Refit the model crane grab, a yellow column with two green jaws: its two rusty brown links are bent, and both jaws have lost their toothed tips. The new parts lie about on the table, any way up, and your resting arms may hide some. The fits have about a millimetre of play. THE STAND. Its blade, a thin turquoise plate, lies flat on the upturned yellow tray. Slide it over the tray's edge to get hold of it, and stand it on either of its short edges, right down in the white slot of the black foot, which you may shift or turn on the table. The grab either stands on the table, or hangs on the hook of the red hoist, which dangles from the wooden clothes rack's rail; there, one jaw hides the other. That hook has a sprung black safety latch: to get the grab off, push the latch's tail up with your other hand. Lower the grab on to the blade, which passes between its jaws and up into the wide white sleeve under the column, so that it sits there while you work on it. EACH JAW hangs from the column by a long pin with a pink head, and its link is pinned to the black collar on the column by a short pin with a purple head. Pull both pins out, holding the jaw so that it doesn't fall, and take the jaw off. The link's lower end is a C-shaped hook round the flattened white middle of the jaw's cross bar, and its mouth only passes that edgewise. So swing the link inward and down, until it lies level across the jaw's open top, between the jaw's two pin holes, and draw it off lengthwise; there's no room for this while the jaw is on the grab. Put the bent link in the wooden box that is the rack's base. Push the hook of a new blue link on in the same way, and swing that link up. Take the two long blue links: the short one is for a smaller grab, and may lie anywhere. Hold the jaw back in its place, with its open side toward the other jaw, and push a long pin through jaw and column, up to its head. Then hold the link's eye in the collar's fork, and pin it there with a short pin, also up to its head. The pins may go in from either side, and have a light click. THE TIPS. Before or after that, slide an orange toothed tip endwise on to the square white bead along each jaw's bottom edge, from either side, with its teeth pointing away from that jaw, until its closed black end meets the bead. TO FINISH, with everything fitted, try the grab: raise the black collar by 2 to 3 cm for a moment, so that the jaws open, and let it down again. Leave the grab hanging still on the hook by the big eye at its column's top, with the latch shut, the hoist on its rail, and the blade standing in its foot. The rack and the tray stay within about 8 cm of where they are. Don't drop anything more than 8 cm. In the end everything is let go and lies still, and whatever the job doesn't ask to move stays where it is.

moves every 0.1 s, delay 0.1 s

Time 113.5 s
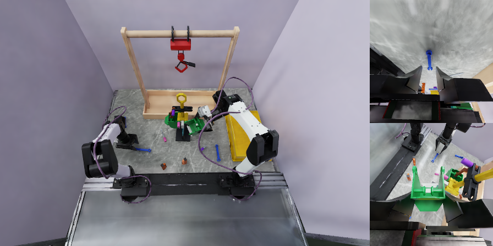C559 R515681358413542474462477590070 L423730348500600501512499599042

hold
hold
L502508502501499499500
L504515503502498498500
L504515504502498498500
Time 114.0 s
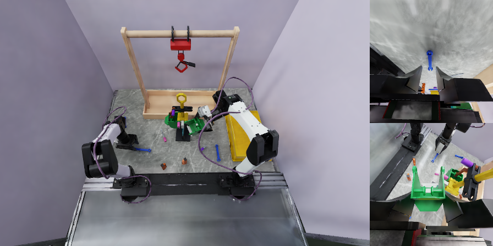C559 R515681358413542474462477590070 L423731348500600500511500599042

L504516507502499498500
L504515509503499498500
L504517507502499498500
L504516505
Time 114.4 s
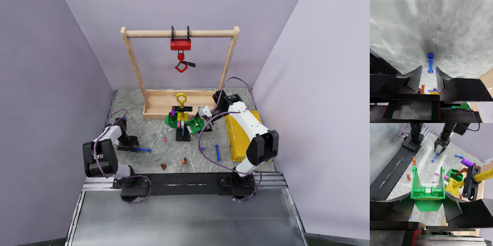C559 R515681358413542474462477590070 L423735347500600500509500600042

L504514506
L503513506
L503513506501500497500
L504513505
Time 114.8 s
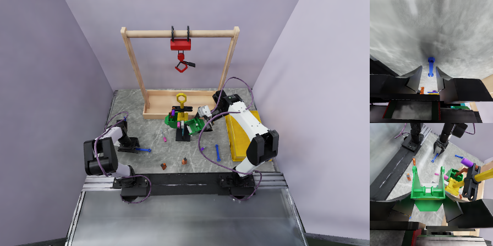C559 R515681358413542474462477590070 L423738347500600500508500600042

L504511505
L504508504
L504505505
L504504505
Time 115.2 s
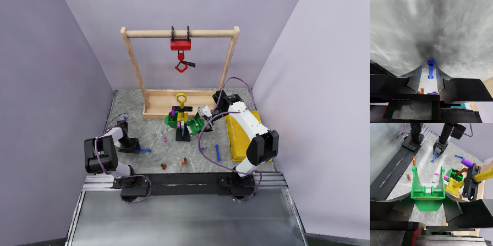C559 R515681358413542474462477590070 L423741347500600500508500600042

L505504504
L505504504
L504503503
L503502502
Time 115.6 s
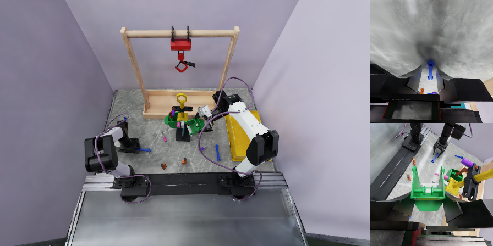C559 R515681358413542474462477590070 L423741347501600500508500600042

L501500502
hold
hold
hold
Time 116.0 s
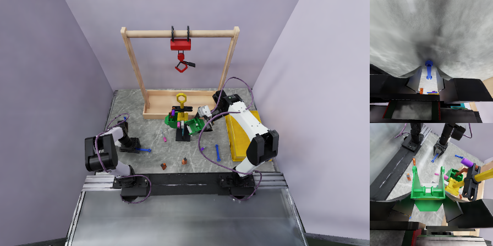C559 R515681358413542474462477590070 L424742348502600501508499600042

hold
R488490506497505505490 L500500500499501501460
R476480512494510511490 L500500500499501501460
R469472511492513515490 L501499494497500500471
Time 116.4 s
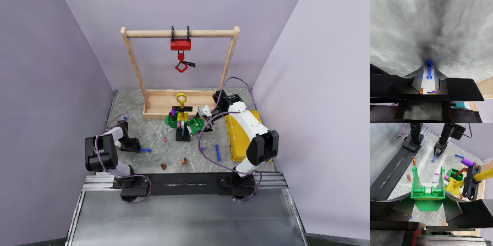C559 R515681358413542474463478590070 L424742348502600501508499600030

R465466506490514518490 L502498489495500499490
R464460502489515520490 L502488486494501499490
R462457502488516522490 L503478484493502499490
R459458501485519524490 L501461490497505499490
